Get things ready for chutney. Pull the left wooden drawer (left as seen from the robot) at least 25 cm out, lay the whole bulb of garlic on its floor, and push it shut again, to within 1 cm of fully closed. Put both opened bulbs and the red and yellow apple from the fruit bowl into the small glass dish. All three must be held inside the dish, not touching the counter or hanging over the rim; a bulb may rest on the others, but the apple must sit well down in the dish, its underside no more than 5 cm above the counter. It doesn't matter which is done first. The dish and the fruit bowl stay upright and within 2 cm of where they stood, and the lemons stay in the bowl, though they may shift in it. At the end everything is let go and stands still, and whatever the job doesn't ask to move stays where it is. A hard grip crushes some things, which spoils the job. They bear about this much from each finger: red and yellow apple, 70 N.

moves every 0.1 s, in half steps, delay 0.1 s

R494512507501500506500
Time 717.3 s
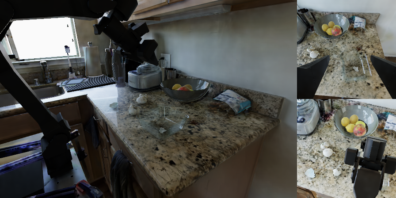C522 R498524396561566544559500419086

R490524516499500512500
R481546533497502526500
R473560543497504534500
R464578556493506543492
R460590563488508547492
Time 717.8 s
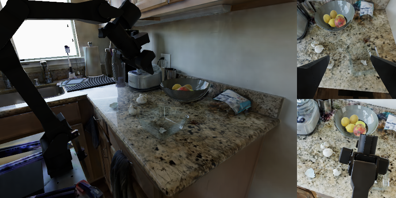C522 R492536405545580541555511417079

R457594567482512545495
R457594567481514543500
R457594567477516540493
R458592565474516537500
R461582559473514531500
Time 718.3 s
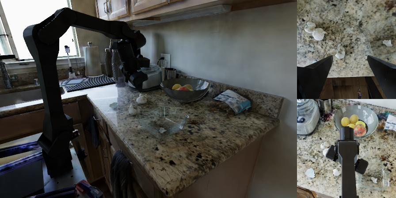C522 R482557419518596522541513410072

R465572552475514523500
R478550536481512514500
R485532523486508509500
R494514511493504505500
R497504504
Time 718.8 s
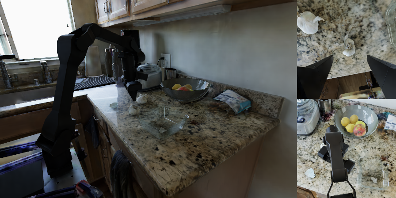C522 R476571429504600503531502405071

hold
hold
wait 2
R500518500
R500534500
R500552500500498498500
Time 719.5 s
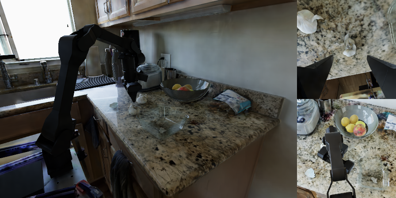C522 R475573429504600502530501405071

R502560500
R502560500
R502550502
R502542502
R502538502
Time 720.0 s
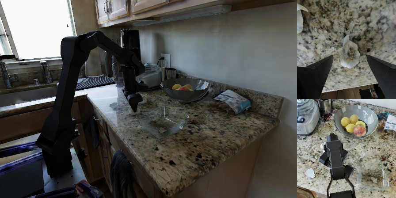C522 R476586429505600503531501405071

R500522502500500500495
R500510500500500500495
R500502500500500500490
R500500498500500500490
R500500500502500500490
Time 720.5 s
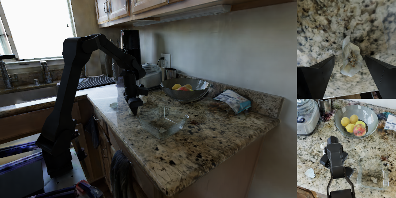C522 R476590429505600503531501405050

R500500500500500500490
R500500500500500500490
R502498500500500500490
R500502500500500500490
R500500500500500500490
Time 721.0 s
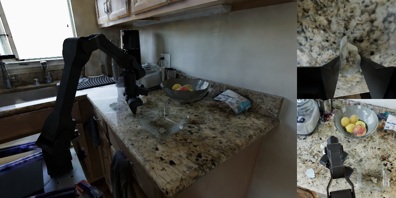C522 R476590429505600503531501405029

R500500500500500500490
R500500500500500500495
R500500500500500500490
R498482498500500500495
R497462495500500500495
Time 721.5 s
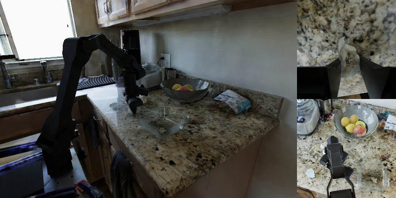C522 R476589429505600503531501405026

R496432491500500500495
R495416487500500500505
R516412464502508500500
R537416442502514500500
R561454423502522500500
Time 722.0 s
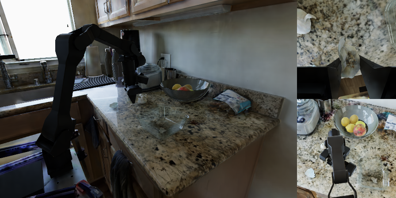C522 R479570423505600503526502403026

R575484414502526498500
R580506409502530500500
R582504409502530500500
R582506409502528498500
R582506411502528498500
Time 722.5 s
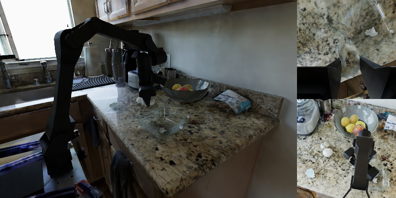C522 R499569400506600504501504400026

R572506419500526498500
R564502430500522498500
R545502450500514500500
R531502468500510500500
R513502484
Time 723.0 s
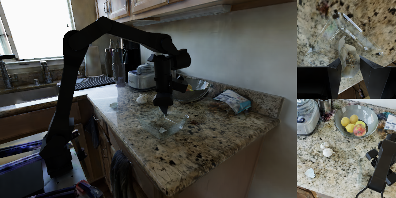C522 R512570386508600503485504401026

R503500496
hold
hold
R502516500
R502534500
R504556501
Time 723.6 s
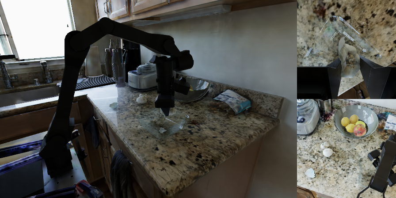C522 R513573385508600503484504401026

R504568501
R502560502
R502546502
R502536500
R500532500
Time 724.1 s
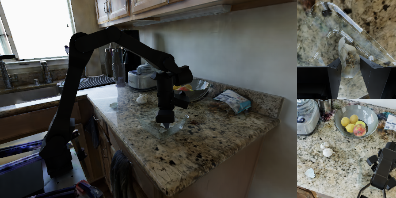C522 R514586385508600503484504401026

R500518500502500500514
R500508502502500500514
R500502500500500500508
hold
hold
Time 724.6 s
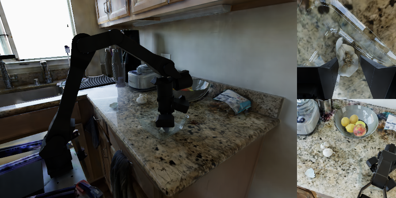C522 R513588385508600504484505401038

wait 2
R500478500
R498456500
R500428502
R497416504500498500500
R486424546501476494505
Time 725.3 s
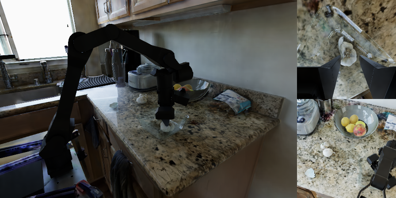C522 R513576385507600504484505401038

R474438586504456489505
R463468619505442485509
R463490627505440485506
R462504631505440485510
R462502631505440485506
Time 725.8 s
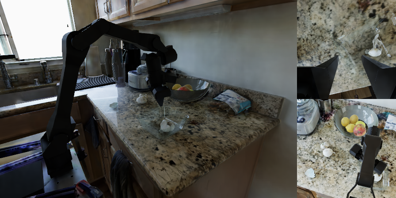C522 R506569409514598512526508404049

R462500631505442485509
R462500631506444483506
R462500631508448483510
R462500633508448483506
R462500631508450483509
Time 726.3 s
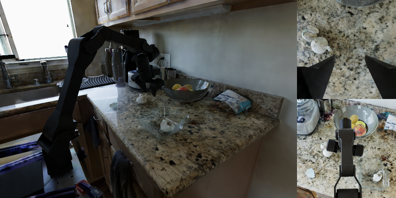C522 R497569442518595526569507428064

R460498631510452484506
R466498615509460486508
R469498600507466487500
R481500570504478491505
R489500545504484493500
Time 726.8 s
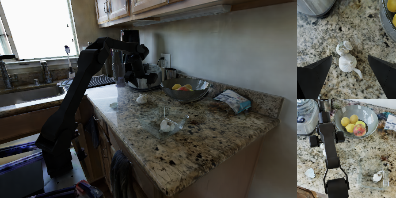C522 R488570471517590539591501458074

R496502520501494496500
R498500508
hold
hold
hold
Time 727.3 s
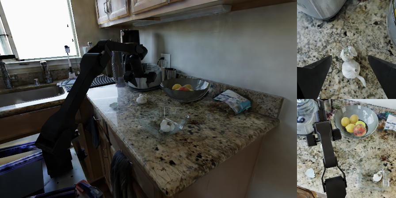C522 R487570475517590541593500462075

R502518502
R503532507500498502500
R504550511498498502500
R506560511
R505554513
R506548511
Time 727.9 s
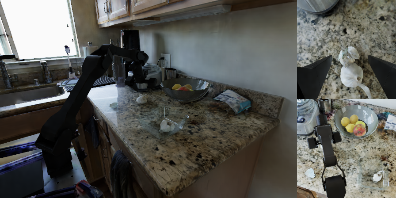C522 R488580476516590540593500462075

R504538511
R502538509
R501524504498500502495
R500510500498500502495
R502500500500500500490
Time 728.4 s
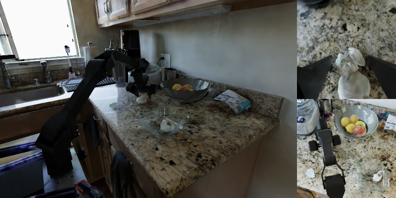C522 R489589478516591539593500462067

R500500500500500500490
R500500500500500500490
R500500500500500500490
R500500500500500500490
R502500500500500500490
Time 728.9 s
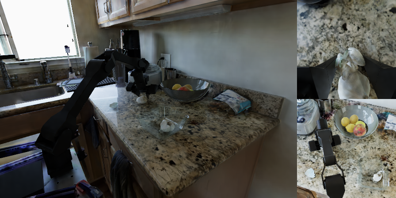C522 R489589478516591539593500462049

R498500500500500500490
R500500500500500500495
R500500500500500500490
R500498500500500500495
R500500498500500500495
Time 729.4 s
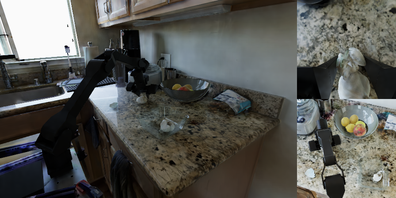C522 R489589478516591539593500462045

R500500500500500500495
R500502500500500500505
hold
hold
hold
R496480497
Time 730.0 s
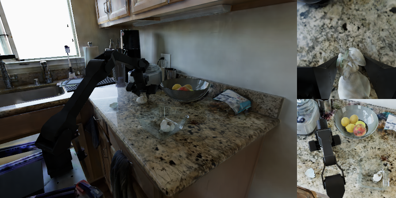C522 R489589478516591539593500462046

R497458493
R496424489505500497500
R497404483507502495500
R503414446504508499500
R508430412500516502500
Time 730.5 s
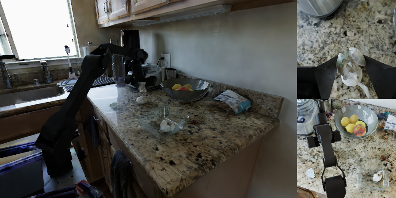C522 R488571474518589542592500461046

R516468383492522509500
R518494375487526512500
R517508371487528512500
R521512370487530512500
R519508371487530512500
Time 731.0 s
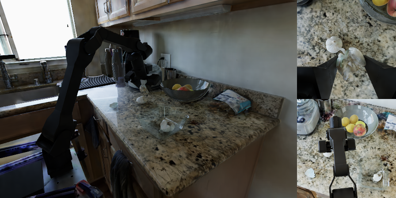C522 R492568446518593531582502443046

R519506371487532514500
R519506369487536514500
R519508369487538514500
R517508369489538514500
R517506369489540514500
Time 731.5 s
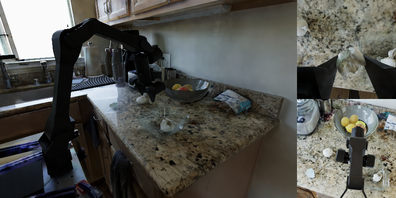C522 R497569413515598515561503421046

R516504387491538512500
R513506400494536511500
R508504432496524507500
R505502456497516505500
R504498482498506502500
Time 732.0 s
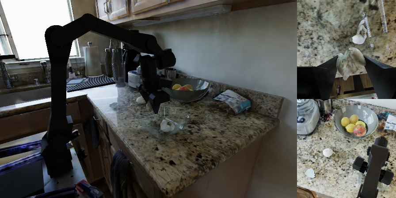C522 R500570389508600505536501407046

R501500494
hold
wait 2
R500516500
R500534500
R502554502
